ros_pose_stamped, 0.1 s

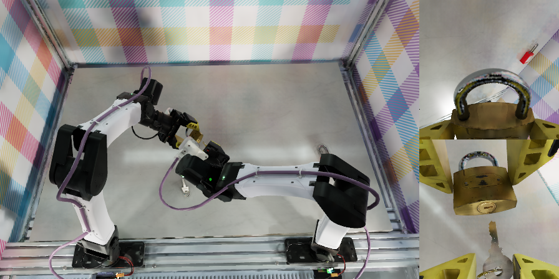R 270 17 142, 86 7 -50, 44 -60 67, 23. L 326 65 134, -7 -79 -60, 57 -53 63, 47. Camera -174 22 948, 51 -1 -86, -2 -100 0
right_pose: {position: {x: 0.2698, y: 0.0167, z: 0.1424}, orientation: {x: 0.768, y: 0.403, z: 0.457, w: 0.198}}
right_gripper: {position: 0.0228}
left_pose: {position: {x: 0.3261, y: 0.0647, z: 0.1341}, orientation: {x: 0.860, y: 0.251, z: -0.161, w: 0.415}}
left_gripper: {position: 0.0474}

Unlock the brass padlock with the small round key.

right_pose: {position: {x: 0.2795, y: 0.0319, z: 0.1457}, orientation: {x: 0.771, y: 0.393, z: 0.470, w: 0.175}}
right_gripper: {position: 0.0000}
left_pose: {position: {x: 0.3263, y: 0.0649, z: 0.1322}, orientation: {x: 0.860, y: 0.254, z: -0.163, w: 0.412}}
left_gripper: {position: 0.0020}
